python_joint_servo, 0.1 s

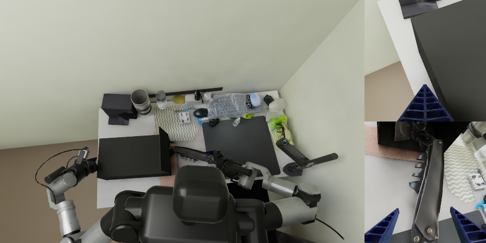R joints -27 -73 67 -122 -41 10 -121, 277 -92 93, 30 74 -61, 91 -3 42, 81. L joints 33 45 38 -100 88 59 139, 242 525 129, 62 -15 -77, -23 -97 0, 0. Camera 50 22 1359, 34 2 -94, 6 -100 0
right.servo_j([-0.478, -1.278, 1.176, -2.127, -0.714, 0.175, -2.103])
right.gripper.move(0.081)
left.servo_j([0.576, 0.791, 0.667, -1.753, 1.531, 1.037, 2.425])
left.gripper.move(0.000)

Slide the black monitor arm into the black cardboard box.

right.servo_j([-0.776, -1.353, 1.613, -1.938, -0.761, -0.264, -2.125])
right.gripper.move(0.071)
